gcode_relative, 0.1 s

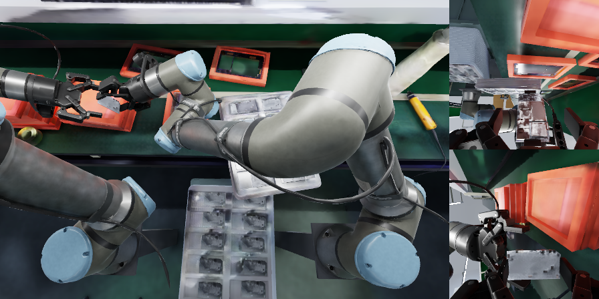R 419 365 181, -9 90 -43, 3 -43 -90, 73. L 420 383 181, 7 -87 -49, 100 8 0, 88. Camera 64 5 751, 34 1 -94, 1 -100 0

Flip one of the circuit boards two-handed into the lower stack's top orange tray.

T1 G91 G1 X0.0 Y0.0 Z0.0 A0.0 B0.0 C0.0 S62.9
T2 G91 G1 X-0.2 Y1.2 Z0.8
